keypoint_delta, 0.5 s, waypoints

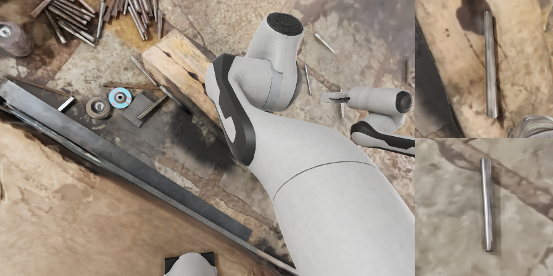R 754 748 288, -5 93 37, 99 0 14, 46. L 256 586 192, 12 97 -20, 86 0 51, 47. Camera 883, 24 96 11, 97 -24 0

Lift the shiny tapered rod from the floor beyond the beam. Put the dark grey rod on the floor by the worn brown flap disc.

R502601539488477540496476544 L493607526500497496511497495
